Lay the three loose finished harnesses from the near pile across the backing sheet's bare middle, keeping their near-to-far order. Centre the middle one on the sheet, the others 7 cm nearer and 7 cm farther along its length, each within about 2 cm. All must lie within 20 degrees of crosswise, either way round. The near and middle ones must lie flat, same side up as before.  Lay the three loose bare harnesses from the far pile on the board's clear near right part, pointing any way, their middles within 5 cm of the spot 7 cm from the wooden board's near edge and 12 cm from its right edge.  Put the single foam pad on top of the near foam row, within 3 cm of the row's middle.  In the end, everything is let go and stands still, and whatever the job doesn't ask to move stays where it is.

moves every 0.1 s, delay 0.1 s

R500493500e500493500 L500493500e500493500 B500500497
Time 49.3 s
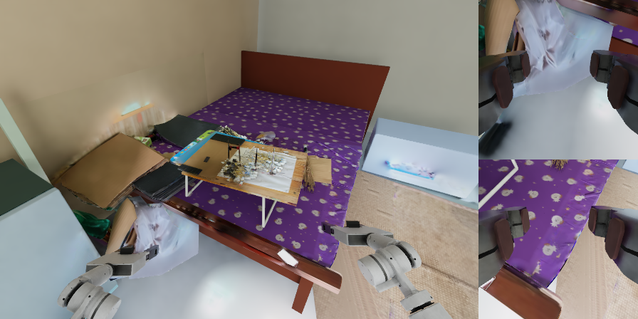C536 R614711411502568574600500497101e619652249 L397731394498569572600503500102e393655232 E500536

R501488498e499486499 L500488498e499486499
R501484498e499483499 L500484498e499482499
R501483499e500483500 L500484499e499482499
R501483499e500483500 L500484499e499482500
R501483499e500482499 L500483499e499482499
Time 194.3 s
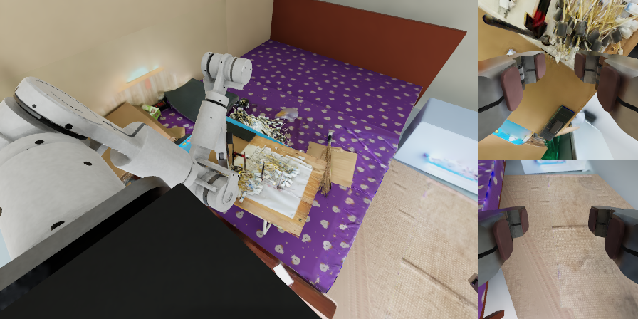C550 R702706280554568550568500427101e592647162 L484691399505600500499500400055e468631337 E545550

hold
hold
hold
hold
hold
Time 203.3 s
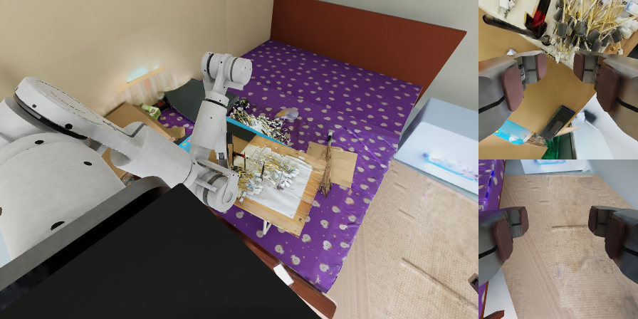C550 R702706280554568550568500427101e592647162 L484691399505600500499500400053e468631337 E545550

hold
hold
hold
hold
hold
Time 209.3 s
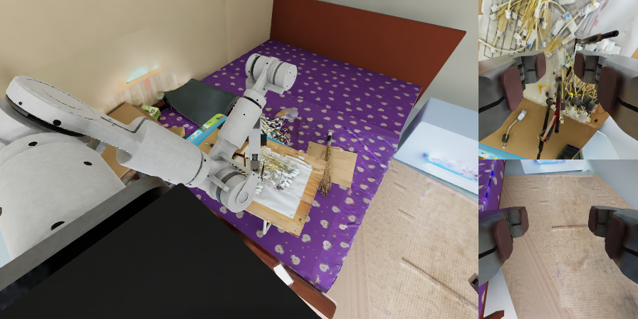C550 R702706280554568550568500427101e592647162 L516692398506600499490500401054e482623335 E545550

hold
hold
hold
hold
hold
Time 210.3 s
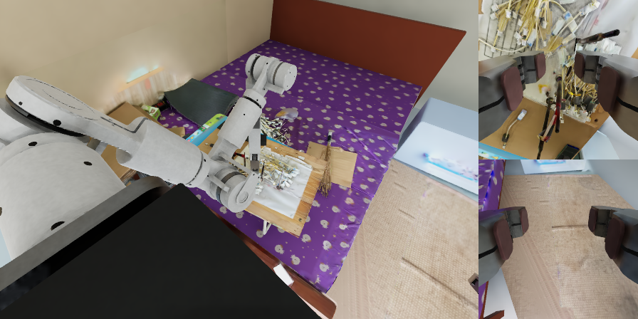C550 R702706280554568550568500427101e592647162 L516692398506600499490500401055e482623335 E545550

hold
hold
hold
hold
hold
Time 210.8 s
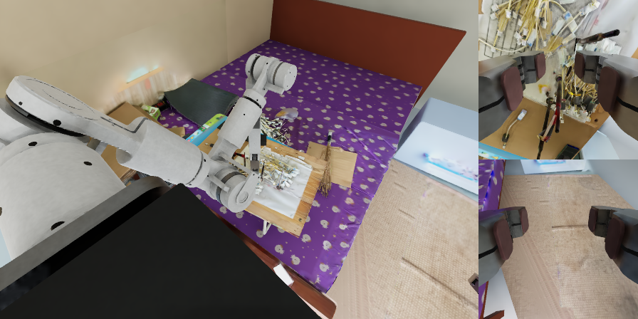C550 R702706280554568550568500427101e592647162 L516692398506600499490500401055e482623335 E545550

hold
hold
hold
hold
hold
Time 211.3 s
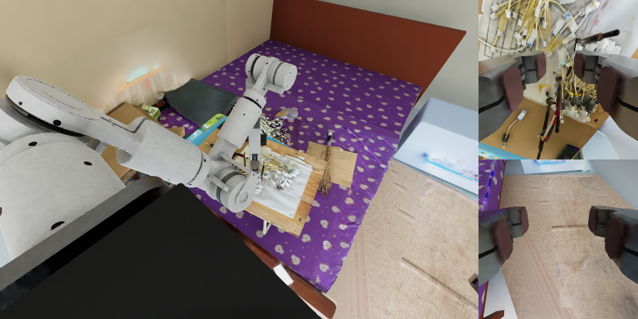C550 R702706280554568550568500427101e592647162 L516692398506600499490500401054e482623335 E545550

hold
hold
hold
hold
hold
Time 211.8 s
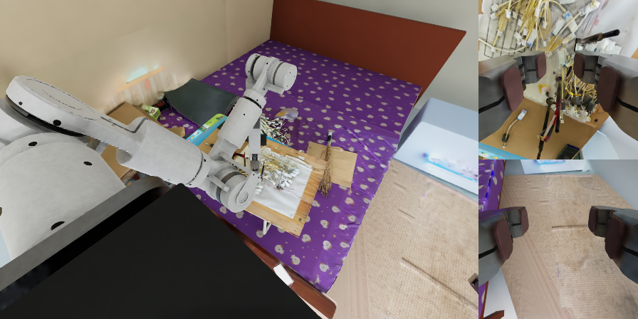C550 R702706280554568550568500427101e592647162 L516692398506600499490500401054e482623335 E545550

hold
hold
hold
hold
hold
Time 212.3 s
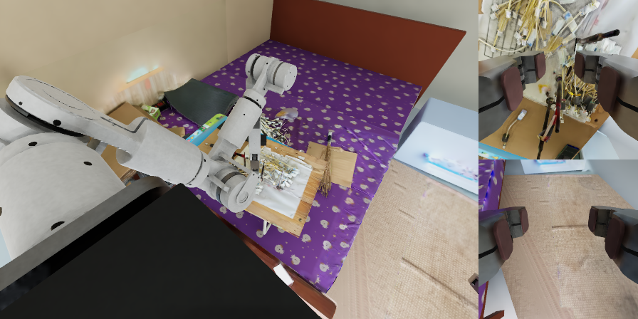C550 R702706280554568550568500427101e592647162 L516692398506600499490500401055e482623335 E545550

hold
hold
hold
hold
hold
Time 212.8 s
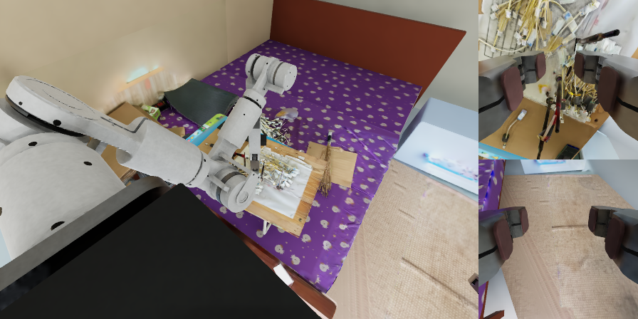C550 R702706280554568550568500427101e592647162 L516692398506600499490500401055e482623335 E545550

hold
hold
hold
hold
hold
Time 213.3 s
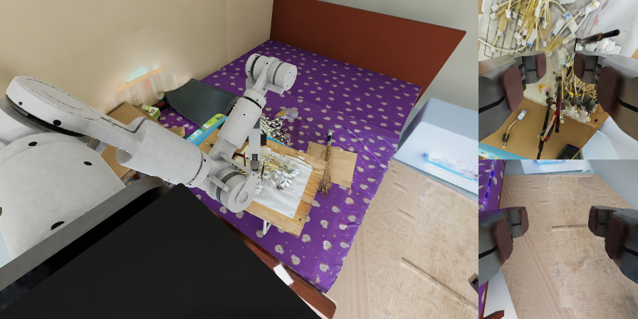C550 R702706280554568550568500427101e592647162 L516692398506600499490500401054e482623335 E545550

hold
hold
hold
hold
hold
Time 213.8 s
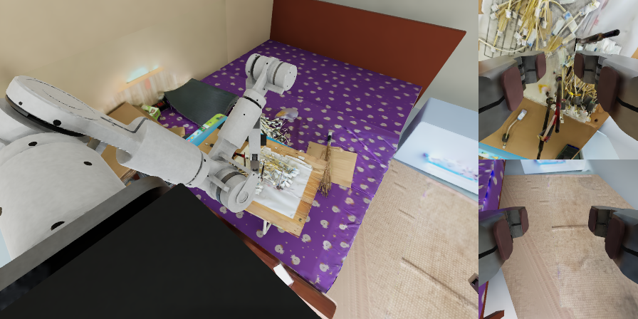C550 R702706280554568550568500427101e592647162 L516692398506600499490500401055e482623335 E545550

hold
hold
hold
hold
hold
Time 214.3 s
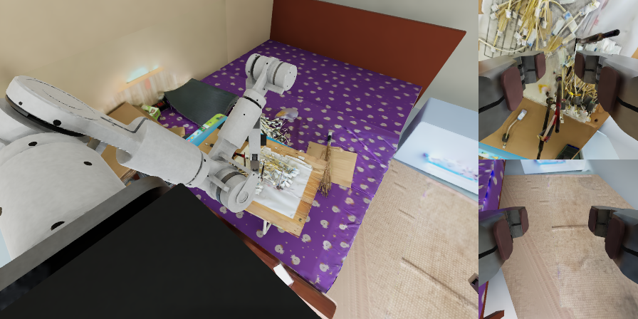C550 R702706280554568550568500427101e592647162 L516692398506600499490500401055e482623335 E545550

hold
hold
hold
hold
hold
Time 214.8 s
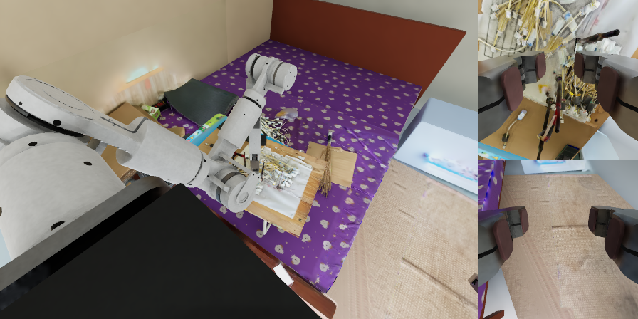C550 R702706280554568550568500427101e592647162 L516692398506600499490500401054e482623335 E545550

hold
hold
hold
hold
hold
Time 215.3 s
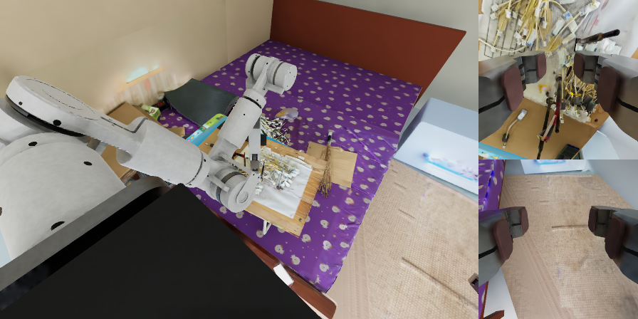C550 R702706280554568550568500427101e592647162 L516692398506600499490500401054e482623335 E545550

hold
hold
hold
hold
hold
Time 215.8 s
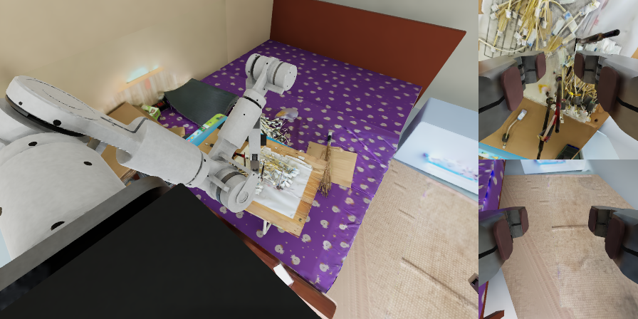C550 R702706280554568550568500427101e592647162 L516692398506600499490500401055e482623335 E545550

hold
hold
hold
hold
hold
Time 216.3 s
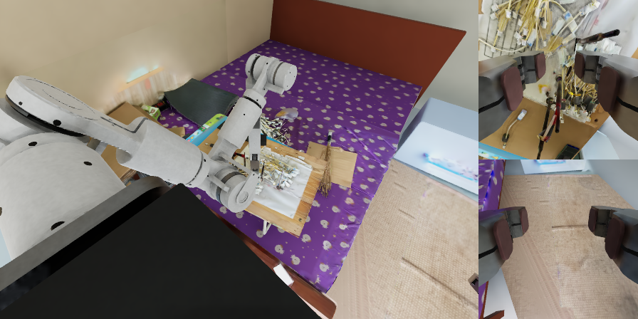C550 R702706280554568550568500427101e592647162 L516692398506600499490500401055e482623335 E545550

hold
hold
hold
hold
hold
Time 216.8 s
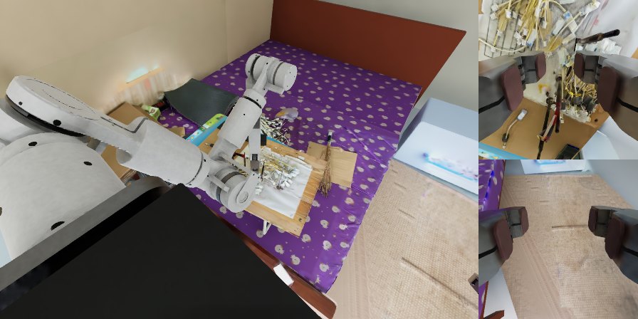C550 R702706280554568550568500427101e592647162 L516692398506600499490500401054e482623335 E545550

hold
hold
hold
hold
hold
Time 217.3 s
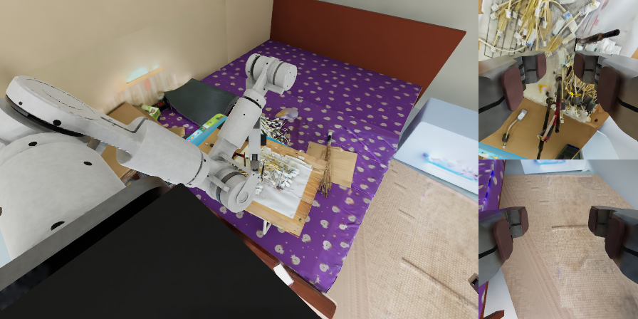C550 R702706280554568550568500427101e592647162 L516692398506600499490500401054e482623335 E545550

hold
L499493498500508500490
L498486496500515500491
L493484485500517501496
L489484474501518501500e485512502
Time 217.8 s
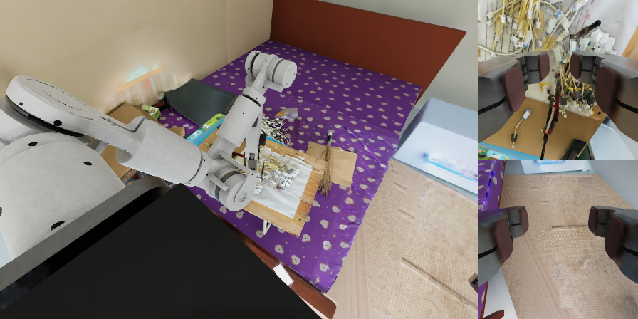C550 R702706280554568550568500427101e592647162 L514688396505600498476500403041e480623336 E545550

L484486464501516499500e480520494
L475490456500515500500
L465494470500507500500
L454497489500499500500
L449499506500493499505
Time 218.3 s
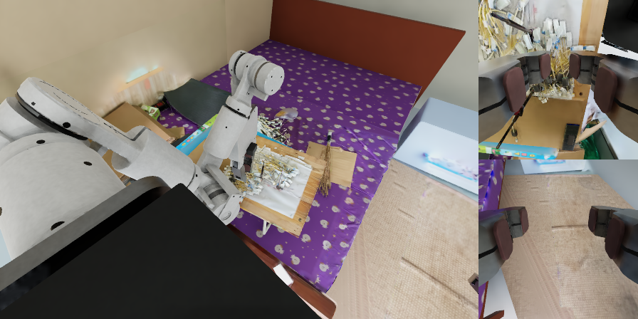C550 R702706280554568550568500427101e592647162 L500682381504600498455500411040e475630332 E545550

L454500511498489498500
L459501522499486498500e503491514
L466503530500484499505
L488505534500481500509
L509506537500478500500
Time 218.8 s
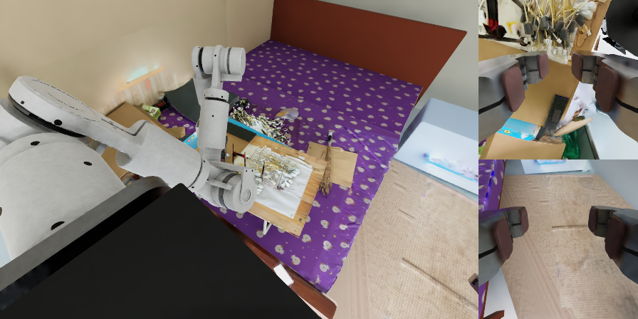C550 R702706280554568550568500427101e592647162 L478684391506600498478500403048e480625331 E545550

L513511524500487500500
L507515510499496500500e492506502
L503510503e491507502
L500503500
hold
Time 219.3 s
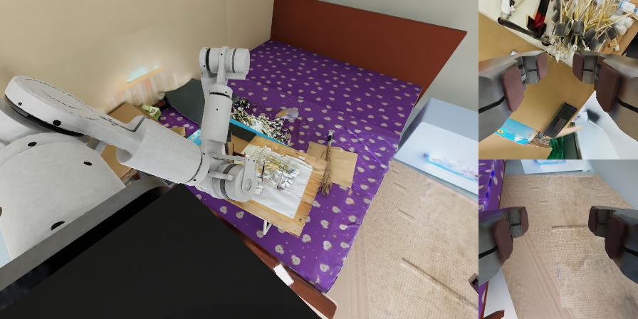C550 R702706280554568550568500427101e592647162 L484688399507600498494499400050e480624334 E545550

hold
L501505501501500500488
L503510501501500499488
L503512499500501499492
L502512499500501500494
L502510499e490509499
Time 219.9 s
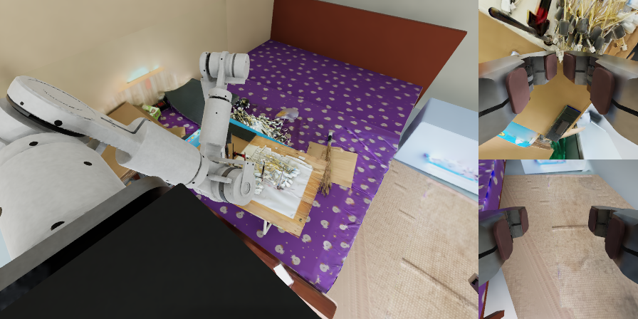C550 R702706280554568550568500427101e592647162 L484692401507600500493501400026e479625333 E545550

L501508499e488509501
L498505501
hold
hold
hold
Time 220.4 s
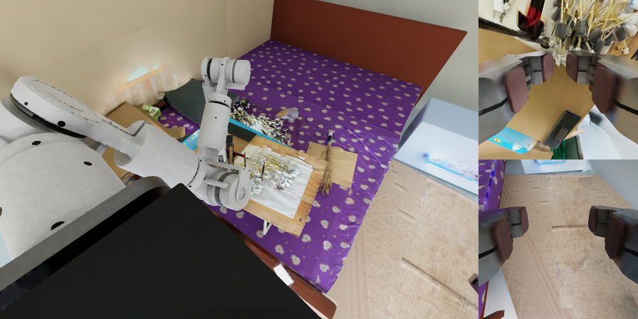C550 R702706280554568550568500427101e592647162 L485695400507600499493500400030e476628332 E545550

hold
hold
hold
hold
hold
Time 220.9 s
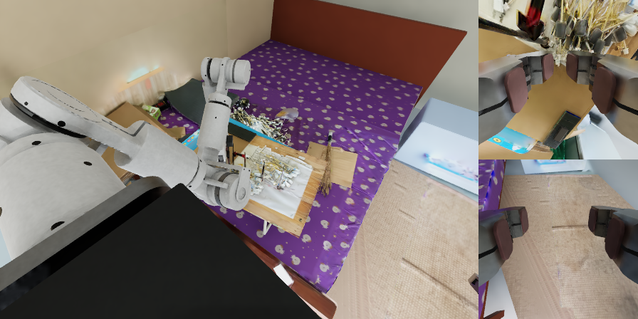C550 R702706280554568550568500427101e592647162 L485695400507600499493500400029e476628332 E545550

hold
hold
hold
hold
hold
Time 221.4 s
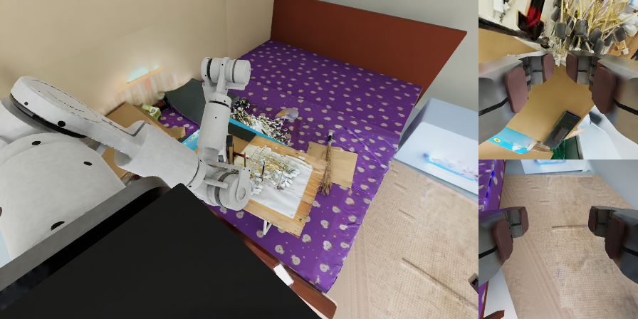C550 R702706280554568550568500427101e592647162 L485695400507600499493500400027e476628332 E545550

hold
hold
hold
hold
hold
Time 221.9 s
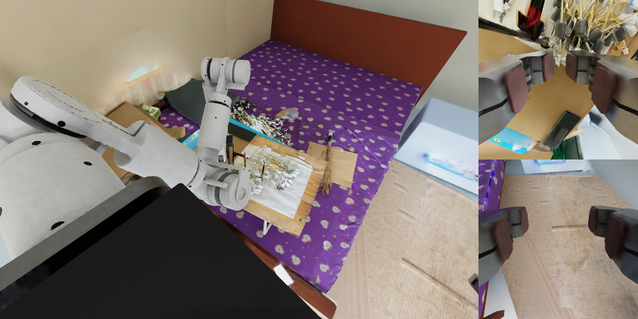C550 R702706280554568550568500427101e592647162 L485695400507600499493500400027e476628332 E545550

hold
hold
hold
hold
hold
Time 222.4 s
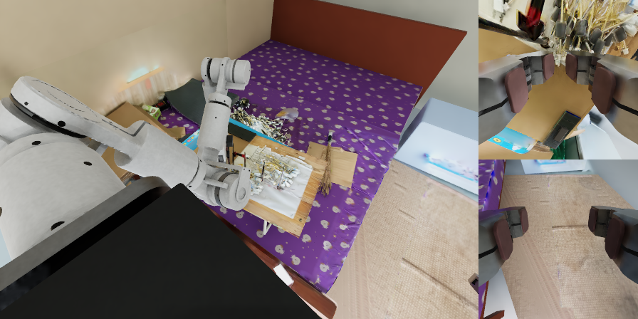C550 R702706280554568550568500427101e592647162 L485695400507600499493500400026e476628332 E545550

hold
hold
hold
hold
hold
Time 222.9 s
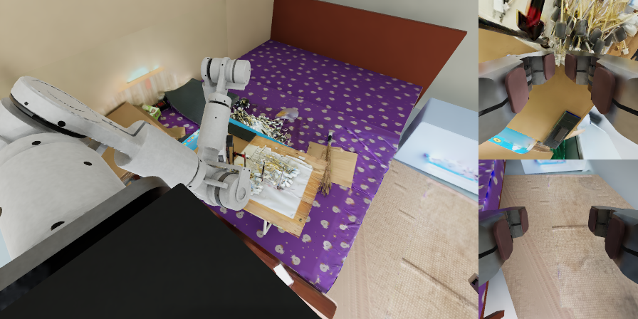C550 R702706280554568550568500427101e592647162 L485695400507600499493500400026e476628332 E545550

hold
hold
hold
hold
hold
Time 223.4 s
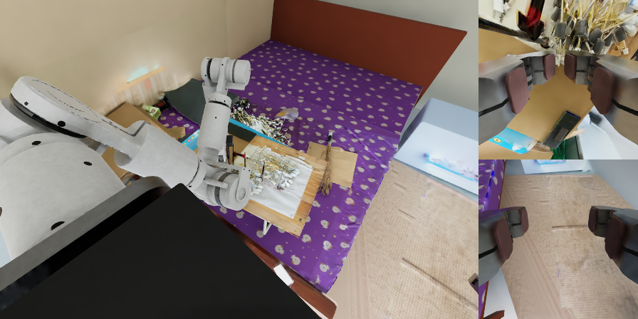C550 R702706280554568550568500427101e592647162 L485695400507600499493500400024e476628332 E545550

hold
hold
L501500499500500500495
L502500499
hold
